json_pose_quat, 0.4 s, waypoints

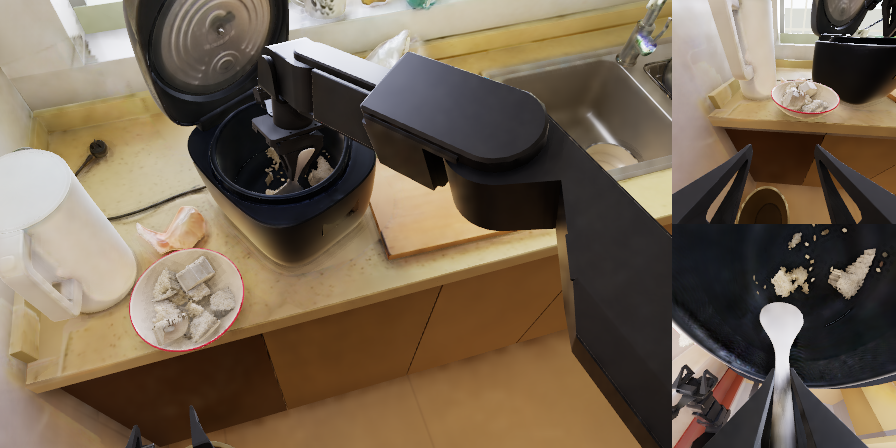R 596 0 201, -22 8 -97, 28 -95 -14, 16. L 307 253 89, 97 7 -24, 7 -100 0, 71. Camera 113 71 773, 54 -15 -83, -27 -96 0
{"right": {"position": [0.596, 0.000, 0.201], "rotation": [0.055, -0.982, -0.148, 0.104], "gripper": 0.016}, "left": {"position": [0.307, 0.253, 0.089], "rotation": [0.023, -0.787, -0.026, -0.616], "gripper": 0.071}}

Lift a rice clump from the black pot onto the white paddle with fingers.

{"right": {"position": [0.595, 0.005, 0.182], "rotation": [0.070, -0.980, -0.146, 0.111], "gripper": 0.000}, "left": {"rotation": [0.023, -0.787, -0.027, -0.616], "gripper": 0.070}}
